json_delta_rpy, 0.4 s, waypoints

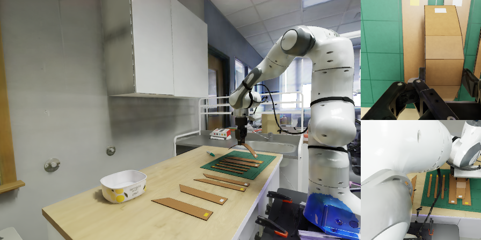R 402 -307 124, 0 0 -100, 6 100 0, 51. Camera 49 797 362, 60 -80 -7, -80 -60 -4

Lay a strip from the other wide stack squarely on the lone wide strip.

{"arm": {"position": {"x": 4.7, "y": -44.8, "z": -49.0}, "rotation": {"roll": 0.0, "pitch": 0.1, "yaw": 2.1}, "grip": 0.14}}
